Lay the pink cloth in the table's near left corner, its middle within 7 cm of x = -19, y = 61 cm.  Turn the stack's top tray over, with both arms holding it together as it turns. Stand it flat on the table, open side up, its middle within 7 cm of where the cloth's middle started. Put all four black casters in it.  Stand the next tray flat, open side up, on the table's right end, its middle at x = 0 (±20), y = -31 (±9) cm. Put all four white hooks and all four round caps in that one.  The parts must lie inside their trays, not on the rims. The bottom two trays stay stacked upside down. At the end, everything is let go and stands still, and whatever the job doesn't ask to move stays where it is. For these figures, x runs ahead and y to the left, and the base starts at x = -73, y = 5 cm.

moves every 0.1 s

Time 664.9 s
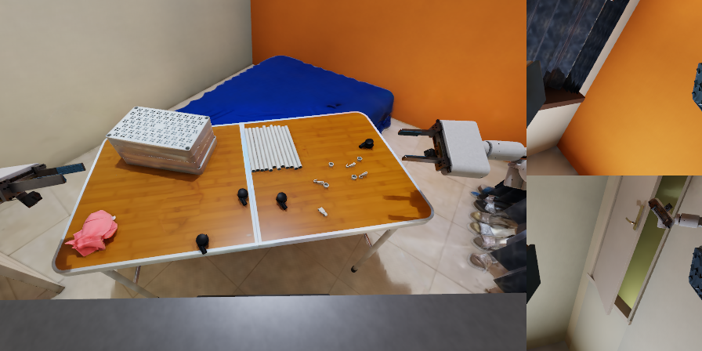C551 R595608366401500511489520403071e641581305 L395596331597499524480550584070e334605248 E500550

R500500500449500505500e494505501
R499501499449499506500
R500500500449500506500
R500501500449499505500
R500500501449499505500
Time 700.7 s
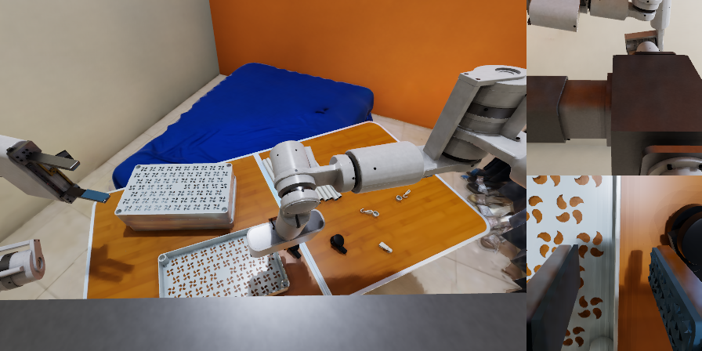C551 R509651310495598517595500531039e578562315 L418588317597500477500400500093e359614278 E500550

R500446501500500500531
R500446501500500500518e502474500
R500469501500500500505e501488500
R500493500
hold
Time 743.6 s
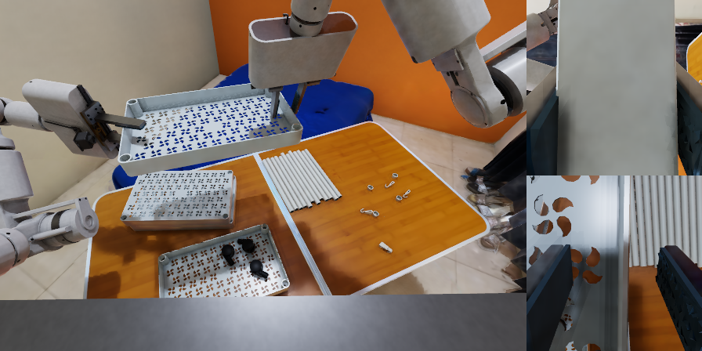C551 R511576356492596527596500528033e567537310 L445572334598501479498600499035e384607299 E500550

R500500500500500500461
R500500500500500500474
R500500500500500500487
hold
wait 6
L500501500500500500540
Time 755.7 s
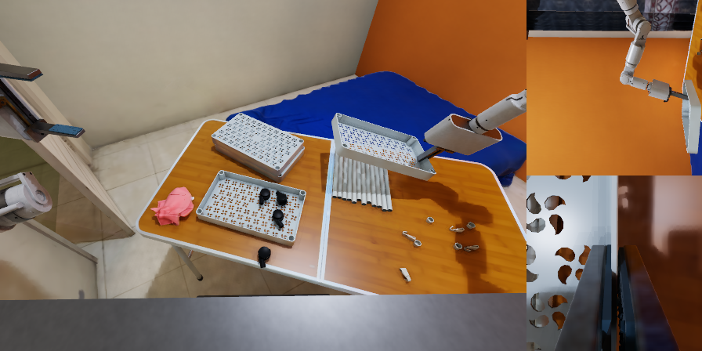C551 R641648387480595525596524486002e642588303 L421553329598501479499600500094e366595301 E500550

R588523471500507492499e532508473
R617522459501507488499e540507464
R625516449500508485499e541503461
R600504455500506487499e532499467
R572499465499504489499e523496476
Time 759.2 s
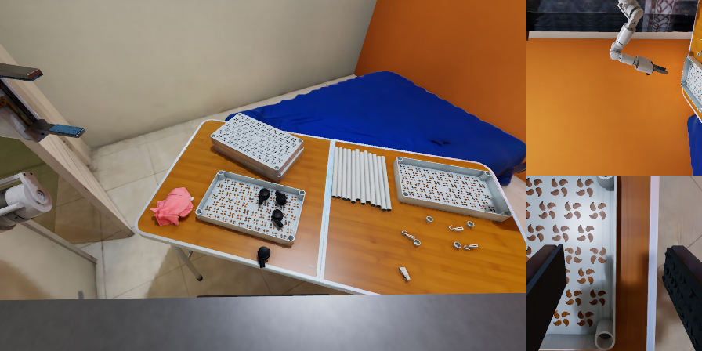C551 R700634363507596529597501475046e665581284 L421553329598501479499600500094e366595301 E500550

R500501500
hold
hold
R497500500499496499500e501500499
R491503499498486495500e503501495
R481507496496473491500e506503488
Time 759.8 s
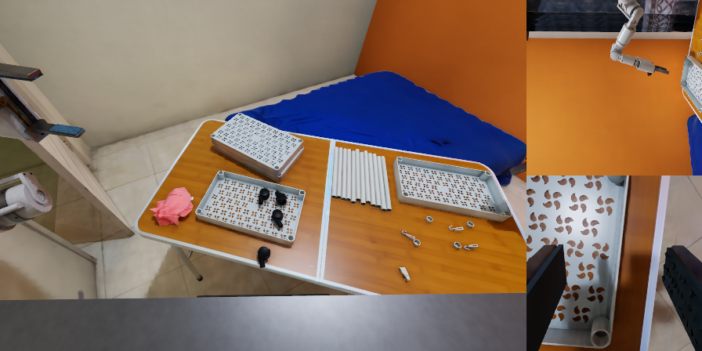C551 R696635363507596527599495491046e665582283 L421553329598501479499600500094e366595301 E500550

R469516490492463490500e508502485
R458524482489456491500e509500482
R451532470487453493500e510500480
R448537458486454497500e510500479
R451536452485459501500e509498482
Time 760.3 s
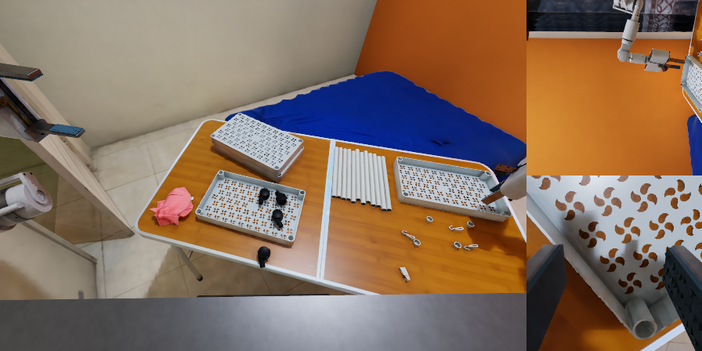C551 R672651348503599511572491569046e670582274 L421553329598501479499600500094e366595301 E500550

R461529455487468502500e506497486
R477517470492481502500e504498491
R492506488497494501500e502499496
R499501498
hold
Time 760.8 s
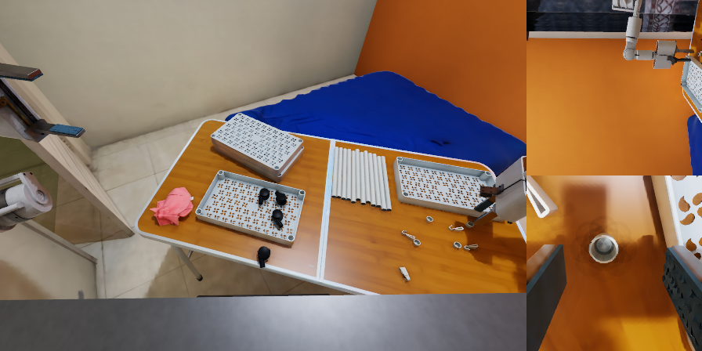C551 R664657338499600501554499584046e672581270 L421553329598501479499600500094e366595301 E500550

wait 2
R499506498
R498512496
R498514495
R499509496
R500510498
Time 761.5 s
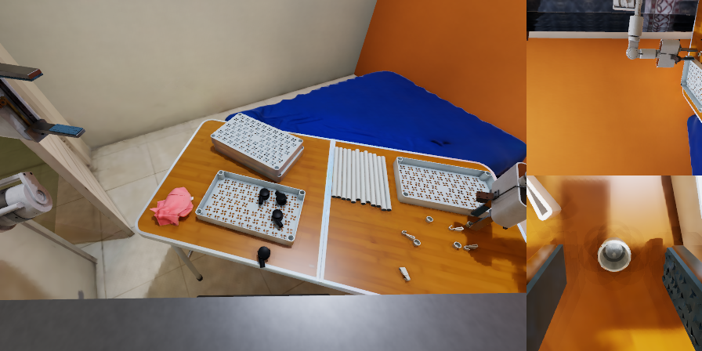C551 R663662336500600501554499584046e672583269 L421553329598501479499600500094e366595301 E500550

R500513500
R500514499
R500512499
R500507500500500500460
R500502500500500500460
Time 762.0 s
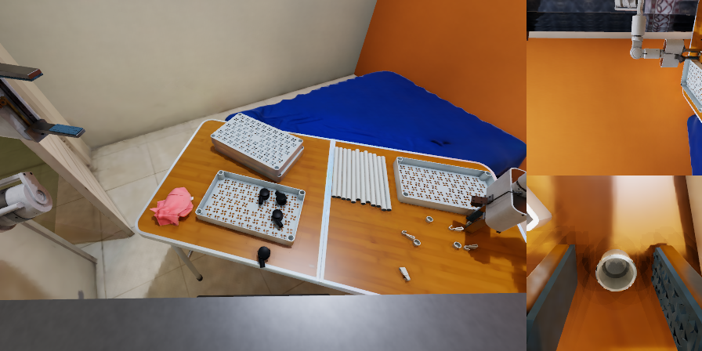C551 R663667336500600501554499584028e671584268 L421553329598501479499600500094e366595301 E500550

R500500500500500500465
R500500500500500500478
R500501500500500500484
R500501500500500500484
R500500500500500500484
R500484500
R500468500
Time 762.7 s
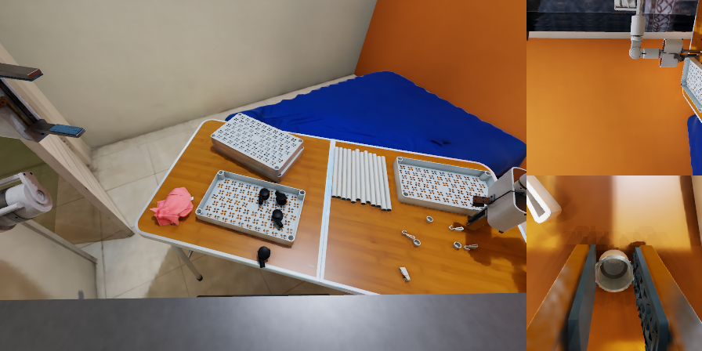C551 R663663335500600500554500584016e672583268 L421553329598501479499600500094e366595301 E500550

R500461501
R500461501
R500478501
R500494500
R500500500
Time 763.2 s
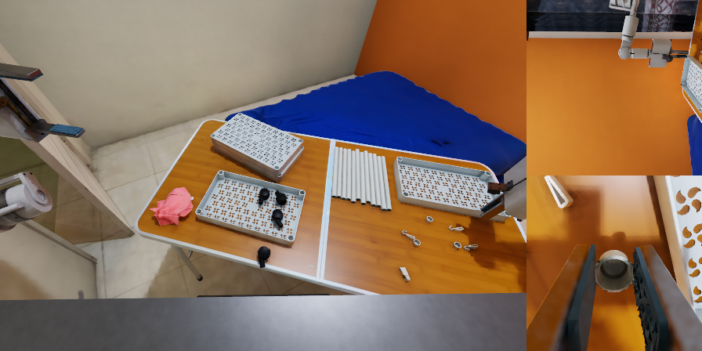C551 R663651336500600501554499584016e673579270 L421553329598501479499600500094e366595301 E500550

hold
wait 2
R503501510502503500490e498503503
R511501534507513500490e491511514
R516503553510523500490e482519526
R515507556509527502490e475522533
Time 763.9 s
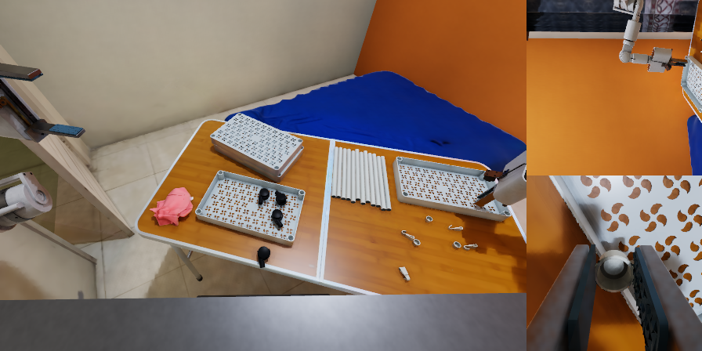C551 R668652351501599511573492568016e668583275 L421553329598501479499600500094e366595301 E500550

R510511545506524503490e475518531
R504510526503515503490e482511521
R500504510501506502490e492504508
R499501502
hold
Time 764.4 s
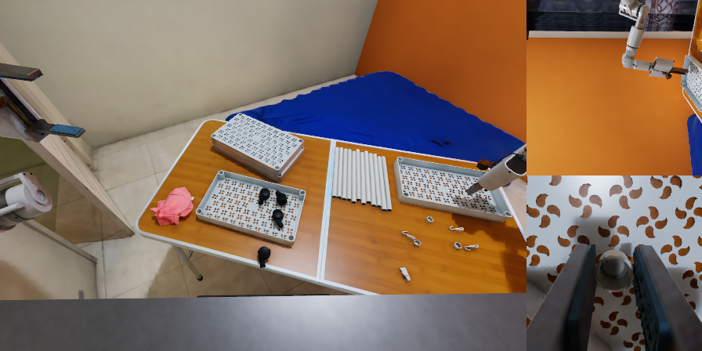C551 R670654361500599515584492553016e662588283 L421553329598501479499600500094e366595301 E500550

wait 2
R501506501
R501512500
R500514500
R500515499
R500515499
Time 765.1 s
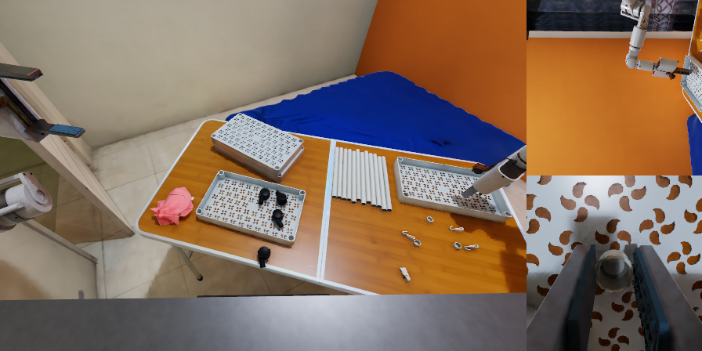C551 R671660361500599515585492553016e661590283 L421553329598501479499600500094e366595301 E500550

R500515499
R500511500
R500505500500499499516
R500501500500499499516
R500501500500500500511
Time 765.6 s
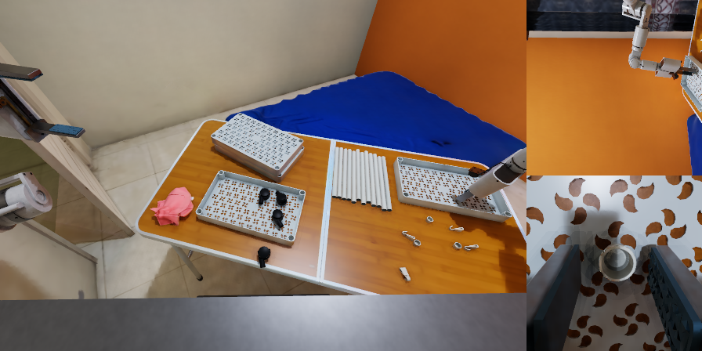C551 R671664361500599515584492553031e661591282 L421553329598501479499600500094e366595301 E500550

hold
hold
hold
R500488500
R500475499
R501460500500500500514
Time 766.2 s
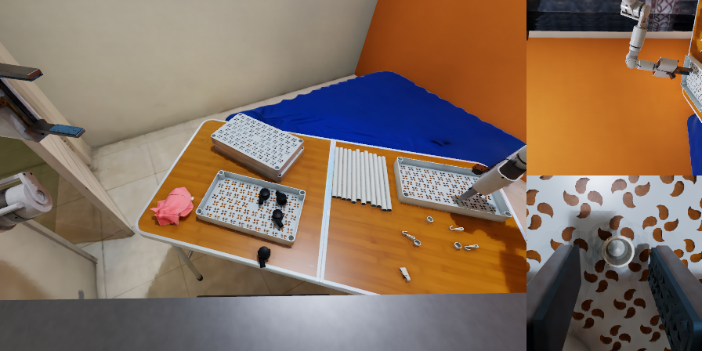C551 R670657361500599514584492553035e661589283 L421553329598501479499600500094e366595301 E500550

R501451500500500500514
R500469501501500500506
R500491501
hold
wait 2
R497501500499499500500e500499501
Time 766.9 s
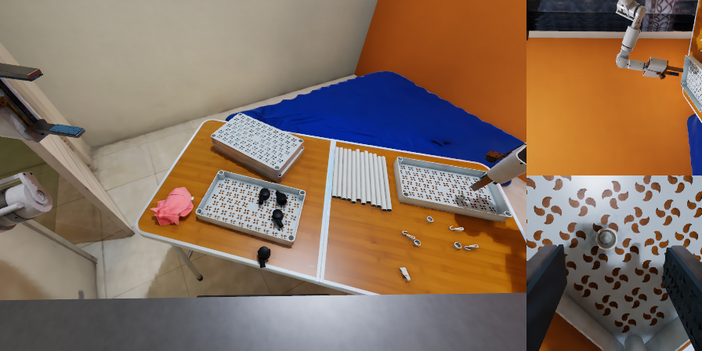C551 R671646361501599515584491553045e663584284 L421553329598501479499600500094e366595301 E500550

R486502500499495499500e500498500
R471503500499490498500e501498498
R459507495498486497500e502496498
R451510487497484498500e503495497
R448514477495483499500e503494496
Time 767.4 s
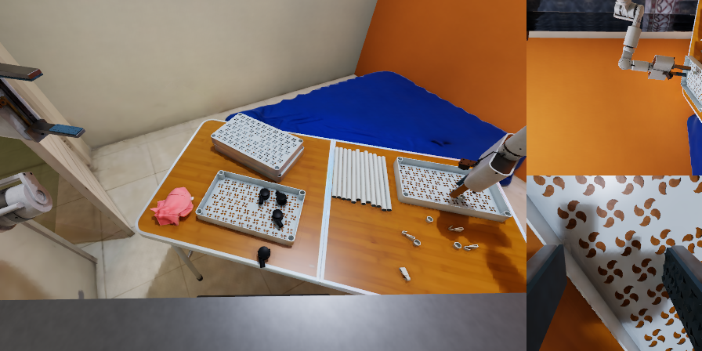C551 R651651356501599511570492571045e664583283 L421553329598501479499600500094e366595301 E500550

R450516469493483499500e503493497
R457516466493485500500e503493498
R467513469494489501500e503495497
R480508479496493500500e502497498
R493503492e501499499
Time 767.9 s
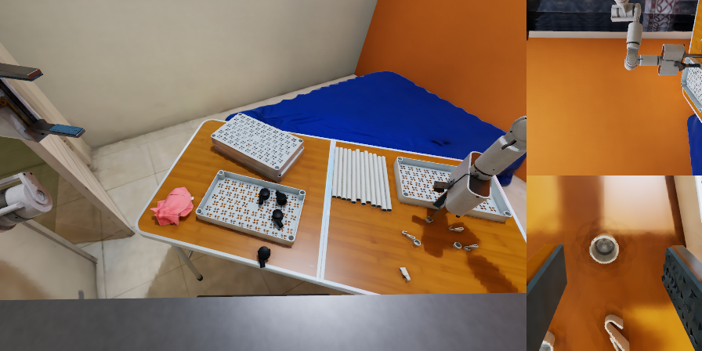C551 R633657342500600501554500584045e665580282 L421553329598501479499600500094e366595301 E500550

hold
hold
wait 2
R500505498
R499511496
R499514495500501501500
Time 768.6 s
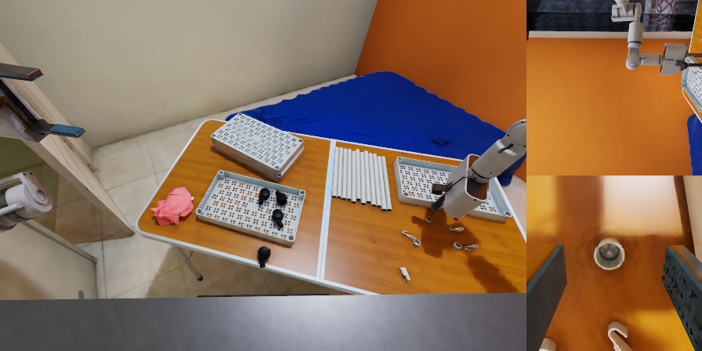C551 R633660342499600501554499584045e665581281 L421553329598501479499600500094e366595301 E500550

R500509497
R500509499
R500512500
R500514500
R500513500
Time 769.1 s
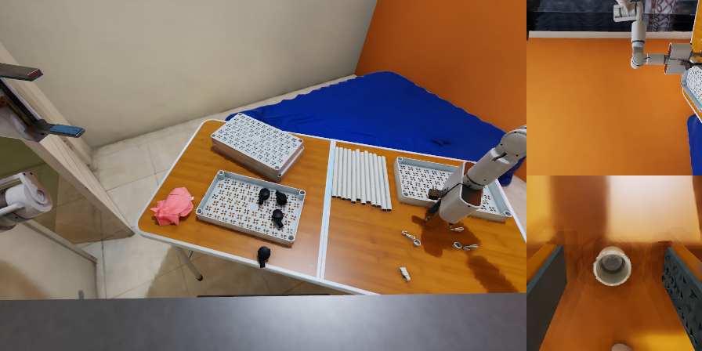C551 R633665341499600501554500584045e665583280 L421553329598501479499600500094e366595301 E500550

R500507499500500500460
R500502499500500500460
R500500500500500500465
R500500500500500500478
R500500500500500500484
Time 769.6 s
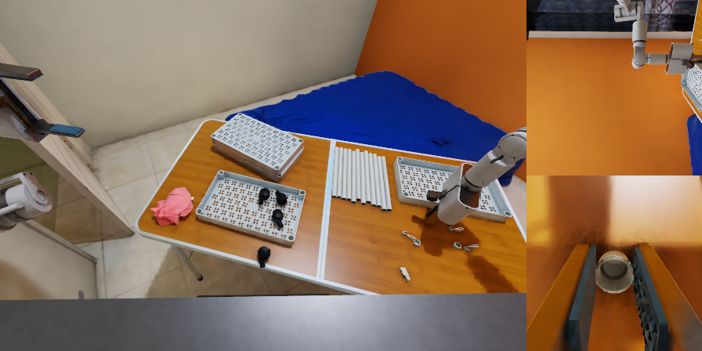C551 R633667341499600501554500584016e665583280 L421553329598501479499600500094e366595301 E500550

R500500500500500500484
R500500500500500500484
R500484500
R500468500
R501461501
R501462501
R500478501
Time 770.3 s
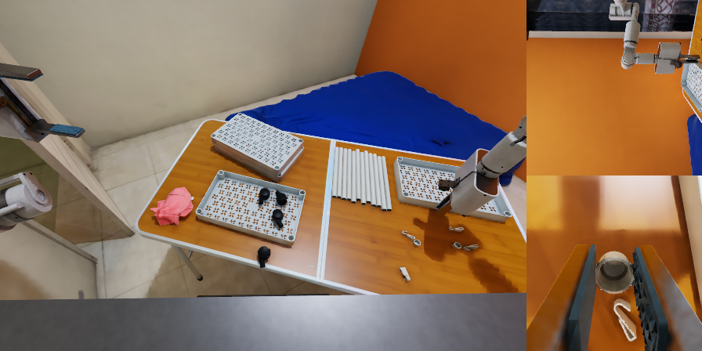C551 R633652341499600501554500584016e666578281 L421553329598501479499600500094e366595301 E500550

R500494501
hold
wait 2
R503500511502503499490e497503503
R512501536506513499490e490509511
R522504557509522499490e483516518
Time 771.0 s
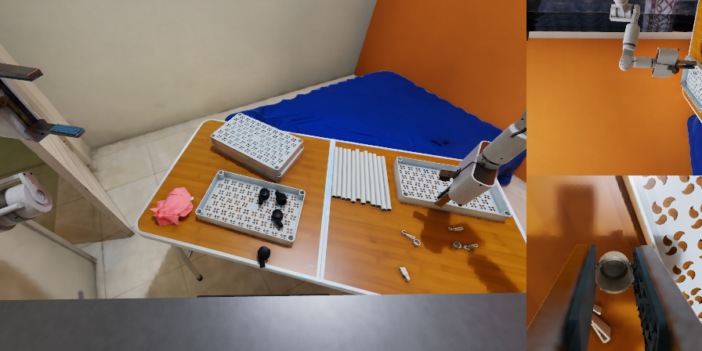C551 R637651351501600507565494576016e664579284 L421553329598501479499600500094e366595301 E500550

R528508558509526499490e478519521
R526511545506525499490e479518518
R517510525503517500490e485512512
R505505509501506500490e494505504
hold
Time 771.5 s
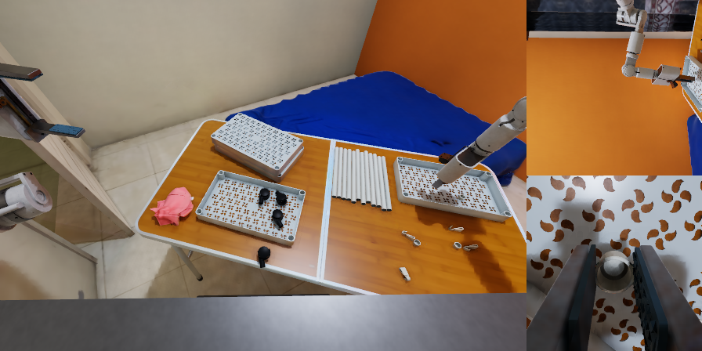C551 R646654367505599514584489553016e656586291 L421553329598501479499600500094e366595301 E500550

hold
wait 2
R500506500
R501512499
R501515499
R500515499
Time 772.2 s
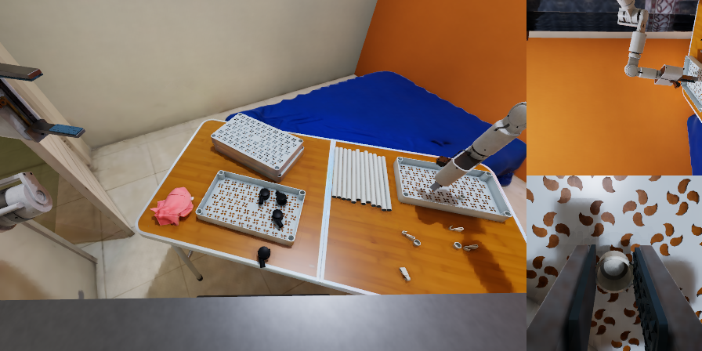C551 R646659367505599514584488552016e656587290 L421553329598501479499600500094e366595301 E500550

R500514499
R500514499
R500512500
R500506500500500501516
R500501500500500501516
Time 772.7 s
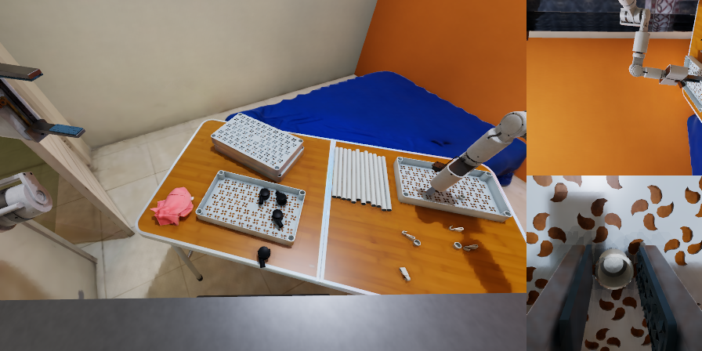C551 R646664367504599514584489553026e655589290 L421553329598501479499600500094e366595301 E500550

R500500500500500500511
hold
hold
hold
R500488499
R500475500
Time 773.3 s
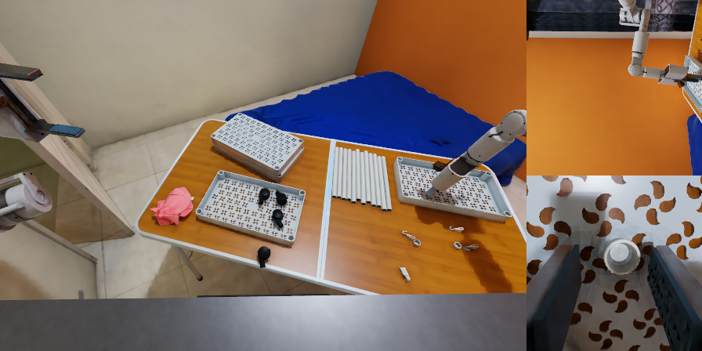C551 R646661367504599513584489553031e656588290 L421553329598501479499600500094e366595301 E500550

R500460501500500500514
R500451500500500500514
R501469501501500500506
R501492501
hold
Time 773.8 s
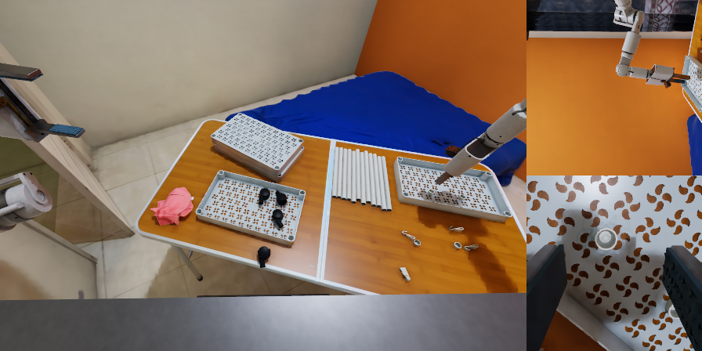C551 R646646367504599515584489553045e658582291 L421553329598501479499600500094e366595301 E500550

hold
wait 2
R499501493499499499500e502499498
R497506474496496497500e511495489
R495513448491493495500e519491479
R494518424486491495500e524487473
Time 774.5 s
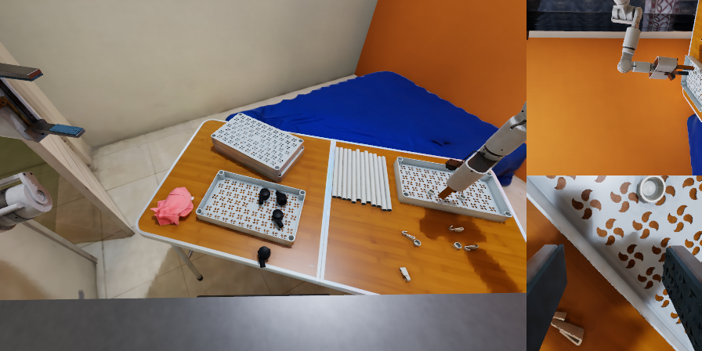C551 R644651351508599506580490560045e662580285 L421553329598501479499600500094e366595301 E500550

R495520410483491496500e524486470
R497517413483493497500e520487473
R499510440488496498500e512491482
R500504476496498499500e505496492
R500501496
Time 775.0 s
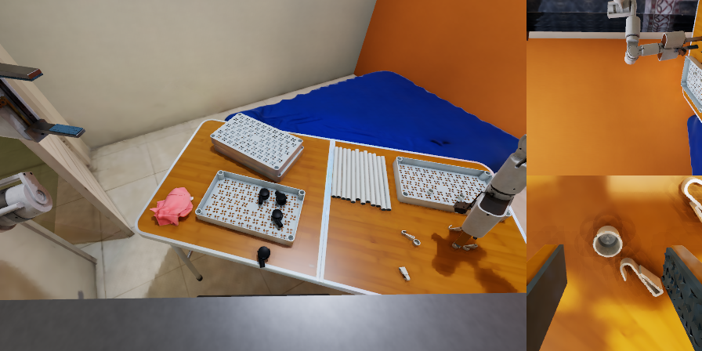C551 R643657321513598487574499568045e670575276 L421553329598501479499600500094e366595301 E500550

hold
hold
hold
R500505498
R499511496
R499514495
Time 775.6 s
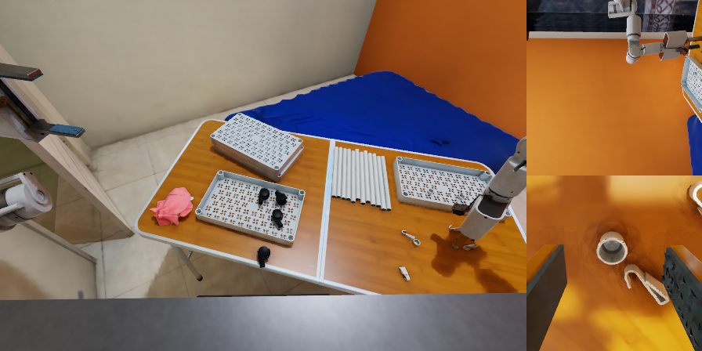C551 R643659321512598487574499568045e670576275 L421553329598501479499600500094e366595301 E500550

R500509497499500501500
R501509498
R501512498
R502514497
R502513498
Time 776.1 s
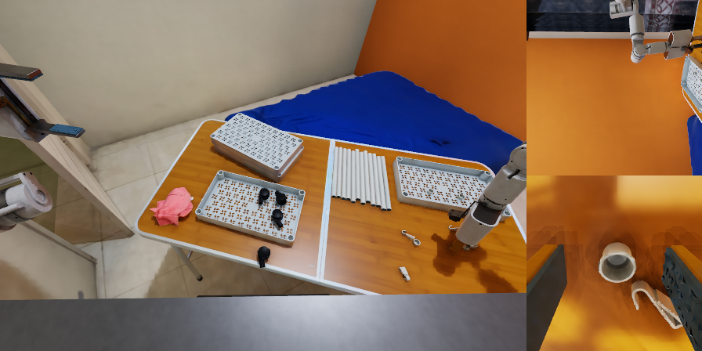C551 R643665319512598487574500567045e670578274 L421553329598501479499600500094e366595301 E500550

R501507499500500500460
R500502499500500500460
R500500500500500500465
R500500500500500500479
R500500500500500500484
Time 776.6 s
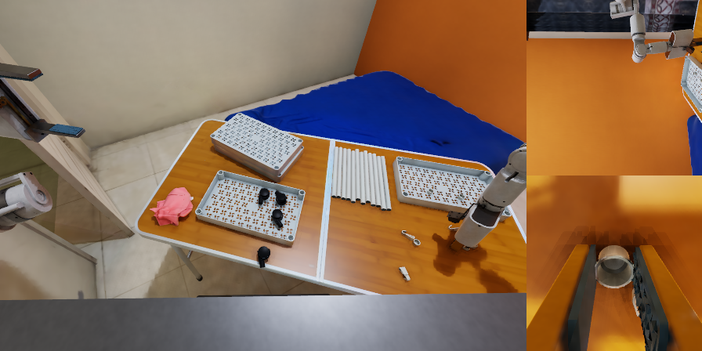C551 R644666319512598486574500567016e670578274 L421553329598501479499600500094e366595301 E500550

R500500500500500500484
R500500500500500500484
R500484500
R500468500
R500462501
R500462501
R500478501
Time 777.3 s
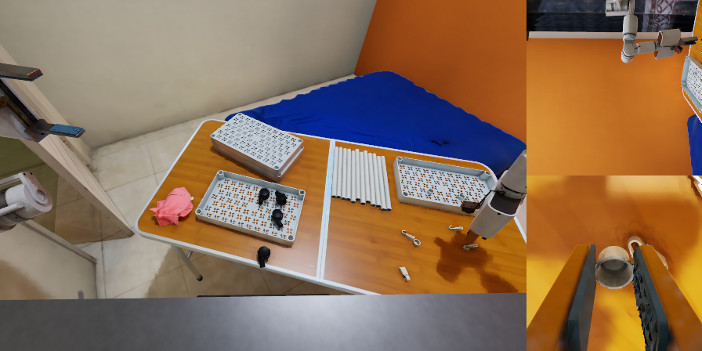C551 R644651319512598486574500567016e671573275 L421553329598501479499600500094e366595301 E500550

R500494500
hold
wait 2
R499501515503502500490e497504505
R494502551510508500490e487513518
R486504585517516502490e475524532
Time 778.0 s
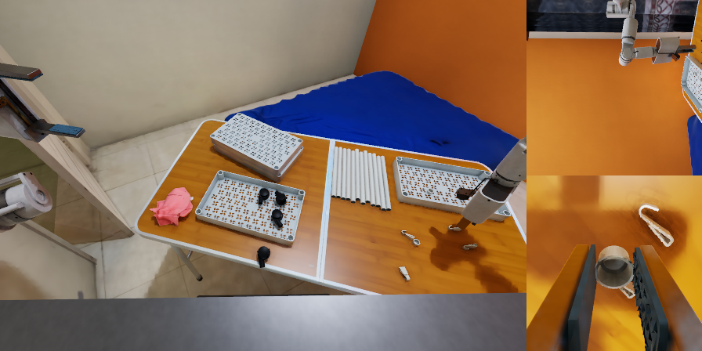C551 R642651334511599495580494560016e667576279 L421553329598501479499600500094e366595301 E500550

R481505598519521505490e466530538
R480508589516522506490e461531537
R481511567511520506490e463526530
R487509538505513505490e475517518
R494504513501505502490e490507507
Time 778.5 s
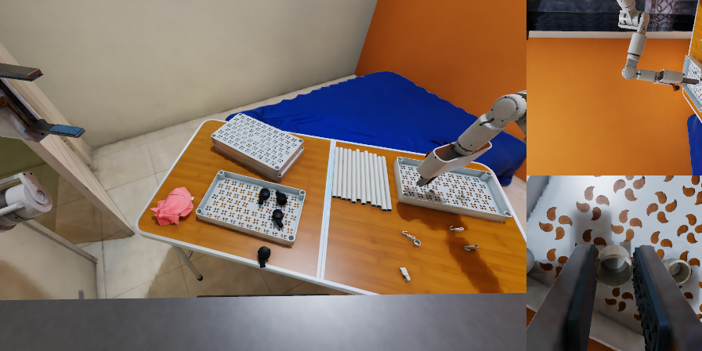C551 R634654368503599514595493530016e652588294 L421553329598501479499600500094e366595301 E500550

R498501502
hold
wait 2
R501507500
R501512500
R501514499
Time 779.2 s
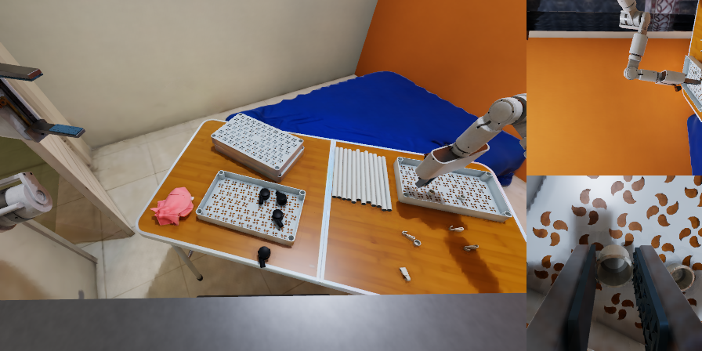C551 R634657369503599514595493529016e651589294 L421553329598501479499600500094e366595301 E500550

R500514499
R500515499501499500490
R500515500
R500513500
R500506499500500500516
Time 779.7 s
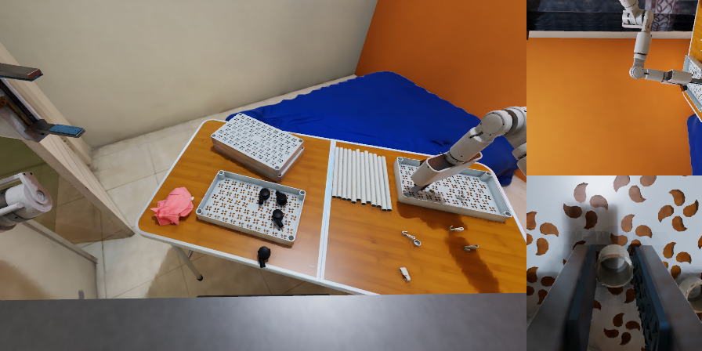C551 R634664369503599515595492530018e651592292 L421553329598501479499600500094e366595301 E500550

R500502499500500500516
R500500500500500500511
hold
hold
hold
R500488500
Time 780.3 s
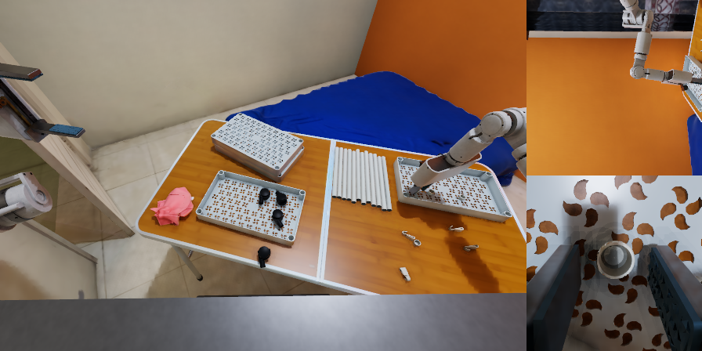C551 R634664368504599515595492530031e651591292 L421553329598501479499600500094e366595301 E500550

R500476500
R500460501500500500514
R500450501500500500514
R500469501500500500506
R500492501
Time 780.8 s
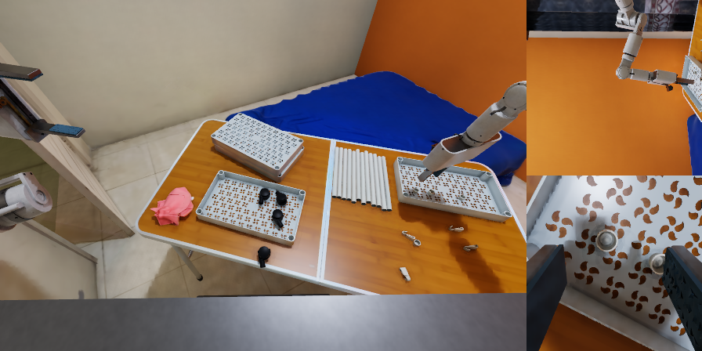C551 R634646369504599515595492530045e653585295 L421553329598501479499600500094e366595301 E500550

hold
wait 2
R495500496500497500500e503499497
R482503485500487498500e510496492
R466509465499476497500e516492486
R456517440495470498500e520489481
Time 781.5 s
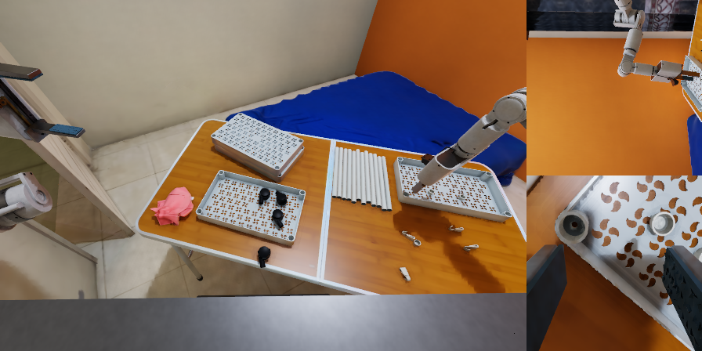C551 R624650357503599514584491553045e657583291 L421553329598501479499600500094e366595301 E500550

R457523420490470500500e520487481
R466521417488475501500e517488483
R481513440491485501500e511493489
R494505476497494500500e505497495
R499501496
